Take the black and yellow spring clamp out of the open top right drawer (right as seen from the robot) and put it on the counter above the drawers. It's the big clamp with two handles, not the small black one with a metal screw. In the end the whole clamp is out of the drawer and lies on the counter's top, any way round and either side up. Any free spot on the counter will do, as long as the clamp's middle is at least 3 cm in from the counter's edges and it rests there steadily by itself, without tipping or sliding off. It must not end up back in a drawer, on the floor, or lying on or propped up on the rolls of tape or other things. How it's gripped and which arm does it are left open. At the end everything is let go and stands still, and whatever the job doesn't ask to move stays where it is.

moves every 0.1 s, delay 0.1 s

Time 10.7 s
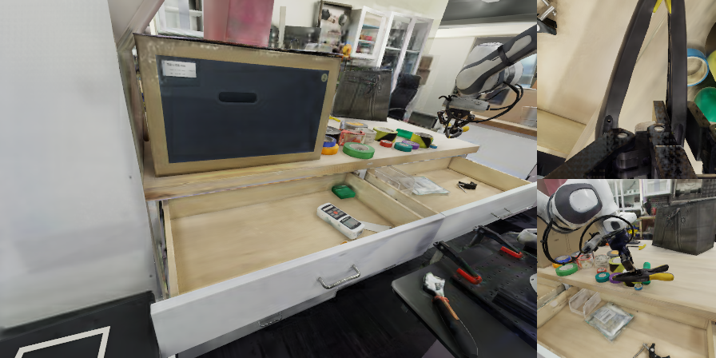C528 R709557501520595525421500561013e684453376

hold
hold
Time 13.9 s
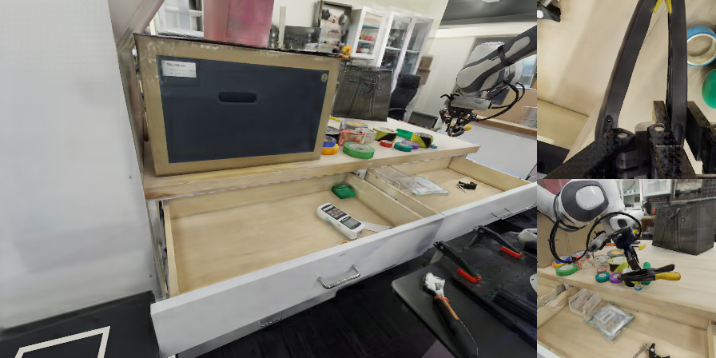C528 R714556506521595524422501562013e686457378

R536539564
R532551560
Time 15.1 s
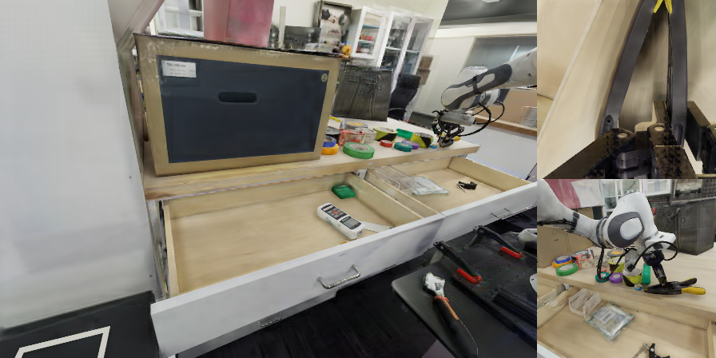C528 R726575525520595524422500562013e690487395

R504507505
R503504505
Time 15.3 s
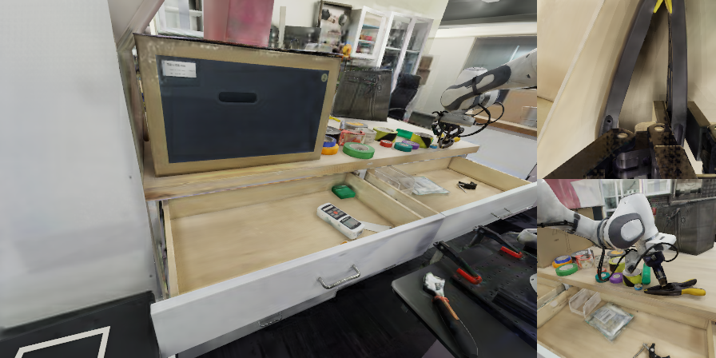C528 R726576525520595524421501562013e690488395

R502504503
R501504501
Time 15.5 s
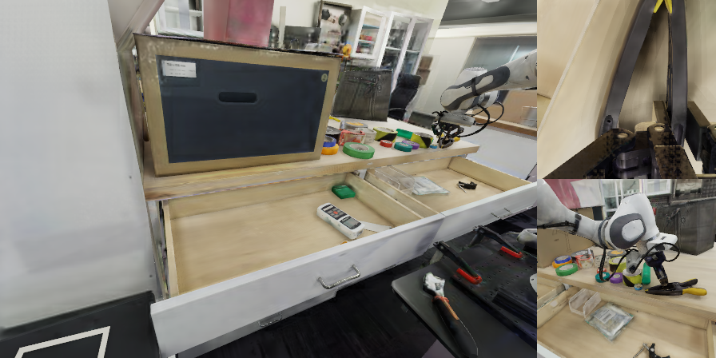C528 R726576526520595524421500561013e690489395

R501504500
R501504500
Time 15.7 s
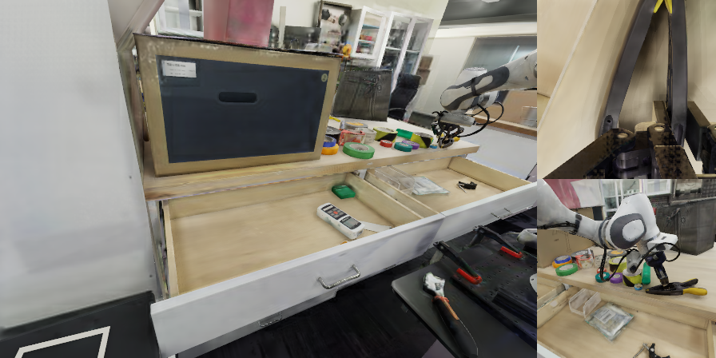C528 R727576526520595525421500561013e690489396

R501503499499500501519
R500503499499500501519
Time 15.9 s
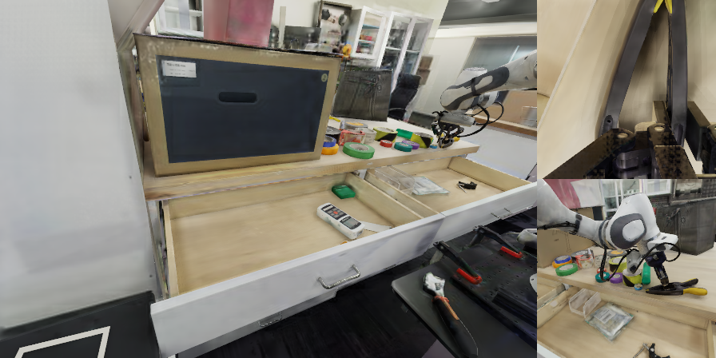C528 R727576526519595525421500561013e690490396

R500502499500500501518
R500500500500500500510
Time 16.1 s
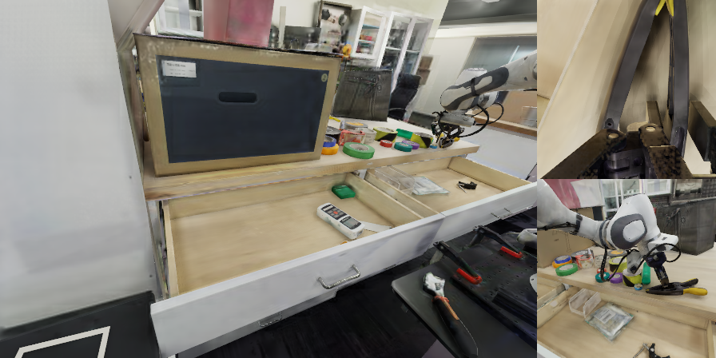C528 R727577526519595524421500561025e690490396

R498491498
R497484496
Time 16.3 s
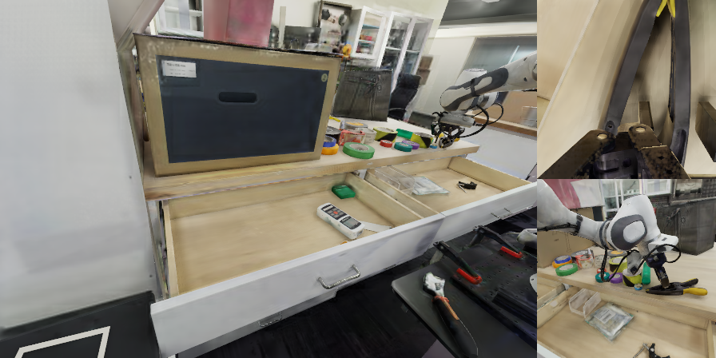C528 R727577526519595524421500561031e690491396

R492465490
R487447482
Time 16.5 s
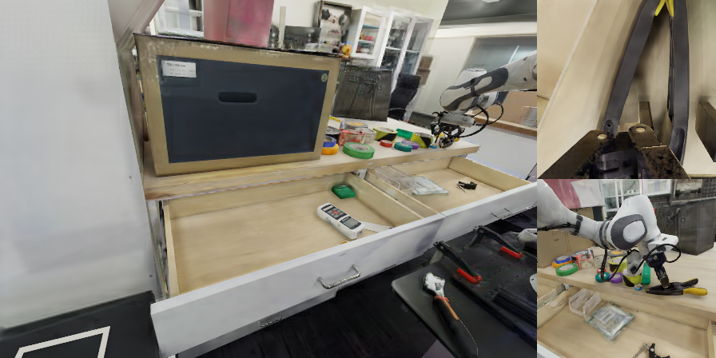C528 R727576527519595524421500561031e690490396

R479436471
R473433460
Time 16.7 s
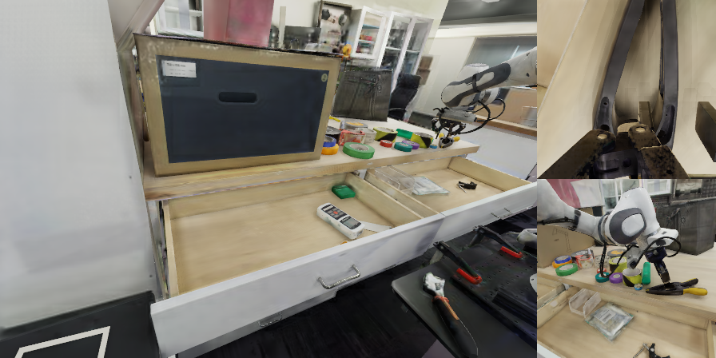C528 R726570527520595526421500561031e689486395

R473446456497501501540
R476461456497501501540
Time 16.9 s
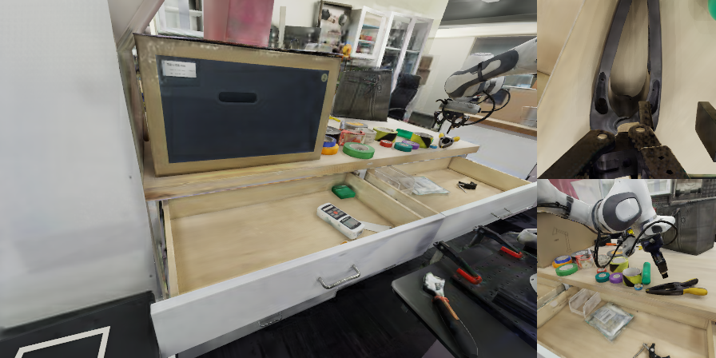C528 R723560525519594527420499560033e688478392

R483479463497502501540
R488491470498502501540
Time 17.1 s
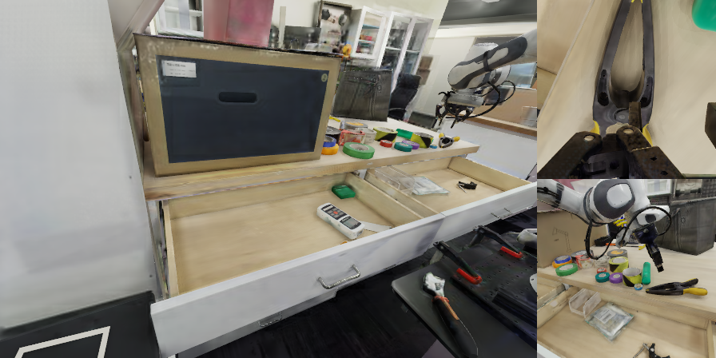C528 R720554522519595526420500560047e687471389

R493497477499502501534
R495498482499502501525
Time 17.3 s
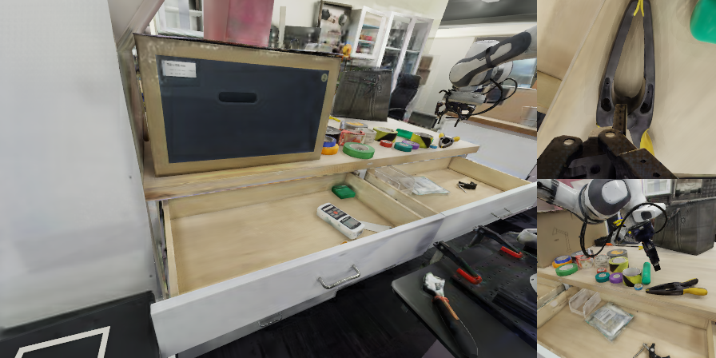C528 R719553519519595525420501560064e686469387

R496496485500502501517
R496495487501502501508
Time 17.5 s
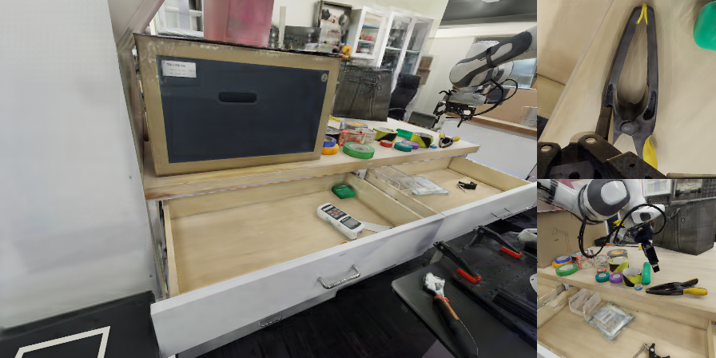C528 R719554518519595524420501560081e686468387

R495496488
R494501489
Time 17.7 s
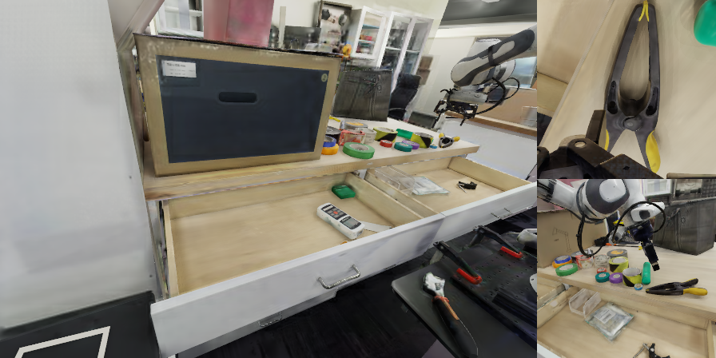C528 R720551518520595525421500561085e686466386

R494508490
R495512493
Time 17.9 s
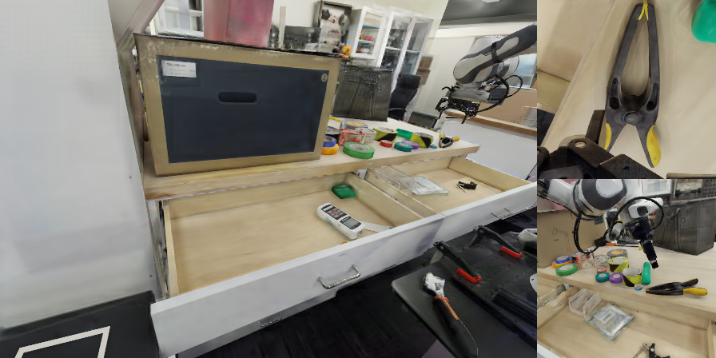C528 R719550516519595525421499562085e686464384

R498511497
R500507500
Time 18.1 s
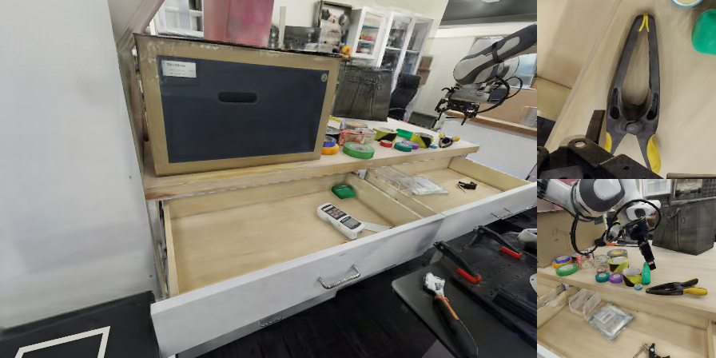C528 R718551515519595525421499562085e686463384

R502502502
R502499503
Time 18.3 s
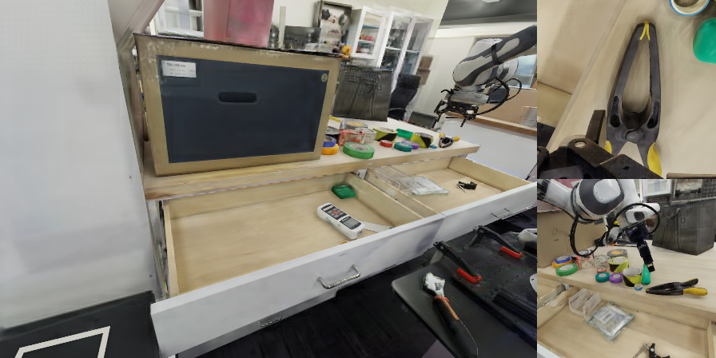C528 R718553514518595524421500561085e686463384

R502499504
R502499503
R502499503
R502499503
R501499503
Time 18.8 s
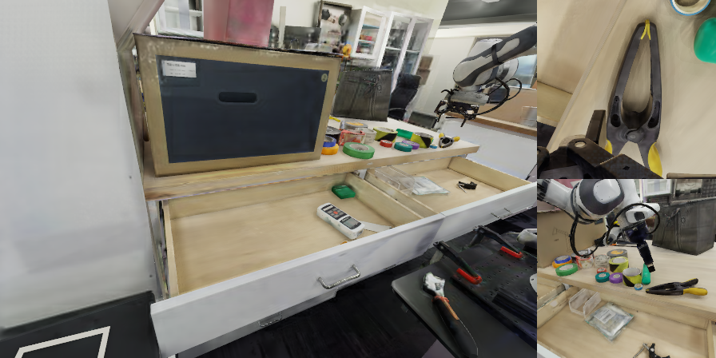C528 R718553514519595524421500561085e686463384

R501500503
R501500503
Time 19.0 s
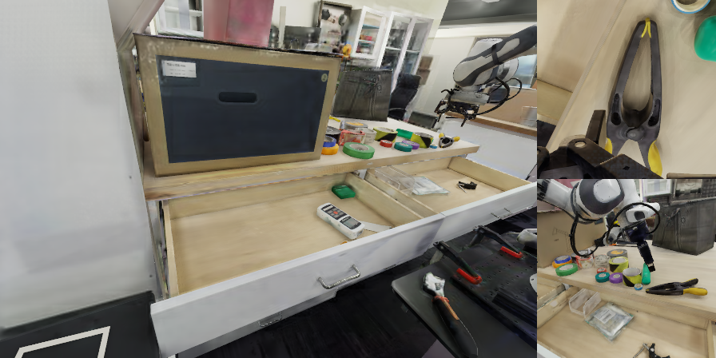C528 R718552515519595525421500561085e686463384

R500501502
R500502502
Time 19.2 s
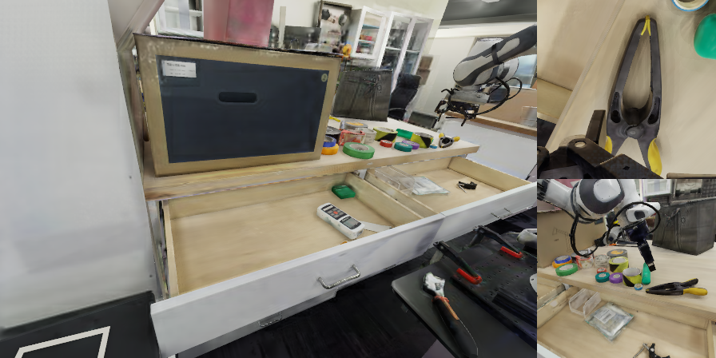C528 R718552515519595525421500561085e686463384

R500503501
R500502501
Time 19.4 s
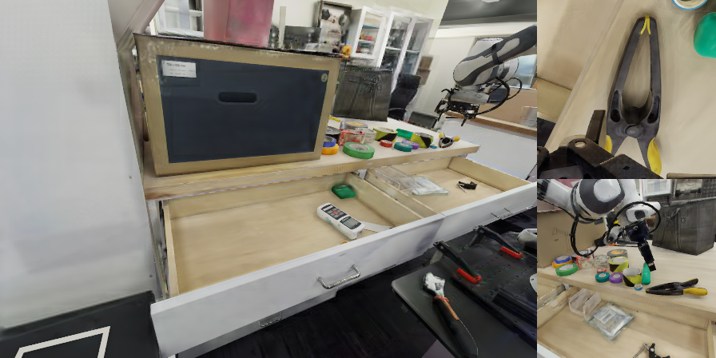C528 R718552515519595525421500561085e686463384

hold
hold
